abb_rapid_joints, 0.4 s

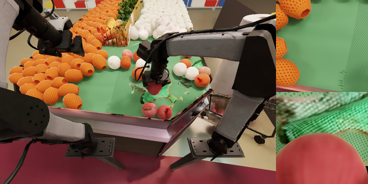R joints 45 104 85 -63 6 36, 272 -28 75, 16 2 -99, 13 -99 0, 83. L joints 11 76 99 -84 5 10, 274 318 275, 47 1 -88, 0 -100 -1, 94. Camera -121 36 511, 63 4 -78, 1 -100 -4
T_ROB_R: MoveAbsJ [44.5,104.4,84.7,-62.7,5.8,36.0], vmax, fine, tool0;
T_ROB_R: g_MoveTo 83.3;
T_ROB_L: MoveAbsJ [11.5,76.3,98.6,-84.0,5.2,10.2], vmax, fine, tool0;
T_ROB_L: g_MoveTo 94.0;

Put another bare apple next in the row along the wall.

T_ROB_R: MoveAbsJ [59.4,111.4,96.0,-64.9,0.1,21.6], vmax, fine, tool0;
T_ROB_R: g_MoveTo 78.8;
